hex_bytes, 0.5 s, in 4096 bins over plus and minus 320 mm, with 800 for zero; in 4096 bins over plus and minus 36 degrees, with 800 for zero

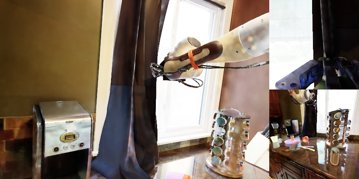R 125 9 988, -34 49 80, -92 1 -40, 6. Camera 517, 1 10 100, 100 -9 0

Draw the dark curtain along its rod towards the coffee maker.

80793E7EF7B780B7CCFEB
